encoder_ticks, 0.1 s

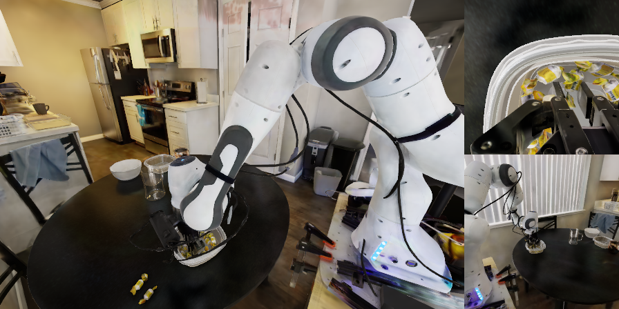R joints 39 40 -8 -116 14 156 129, 500 296 15, -1 0 -100, 95 -30 -1, 21. Camera 139 592 578, 51 -76 -41, -83 -56 0
2495,2506,1961,725,2210,3825,3512,21

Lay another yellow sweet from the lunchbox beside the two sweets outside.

2497,2508,1960,727,2212,3825,3515,0
